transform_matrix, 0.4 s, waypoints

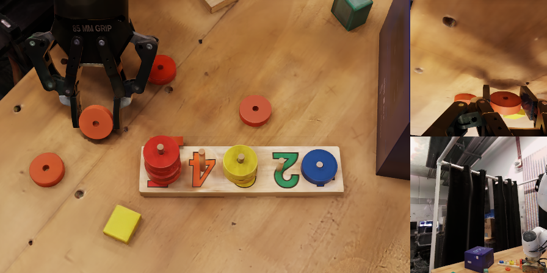R 474 -138 20, 40 -49 -78, 77 64 -1, 36. Camera 768 -289 581, -30 34 -89, 75 67 0
matrix: -0.499 0.771 0.397 0.474 0.595 0.637 -0.490 -0.138 -0.630 -0.009 -0.776 0.020; gripper: 0.036

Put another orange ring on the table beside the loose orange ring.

matrix: -0.518 0.751 0.409 0.473 0.595 0.660 -0.459 -0.128 -0.615 0.005 -0.788 0.016; gripper: 0.000
